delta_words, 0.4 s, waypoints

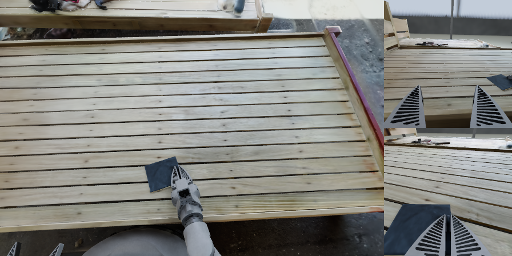R -54 769 109, -25 62 74, 95 0 32, 8. L -453 629 -139, 3 36 93, 100 -2 -2, 119. Camera 790, 1 93 36, 100 -1 0

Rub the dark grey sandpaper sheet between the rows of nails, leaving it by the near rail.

R left 61 up 1 near 14 ccw 2 close 8
